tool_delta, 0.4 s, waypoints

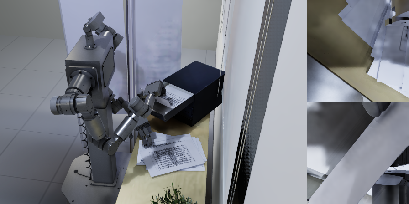R 21 1109 1640, 27 95 19, -56 31 -77, 0, tips -61 -84 118, -59 -91 115, -31 -92 92, -6 -90 64. L -88 1348 1564, -11 99 -4, 83 7 -55, 95, tips -60 62 142, -80 167 130, -60 197 128, -11 105 32. Camera 1374, 0 56 83, 100 0 0

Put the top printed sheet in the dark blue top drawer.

R500490504501500500500t500500500i500500500m500500500 L500500500500500500501t500500500m500500500r500500500
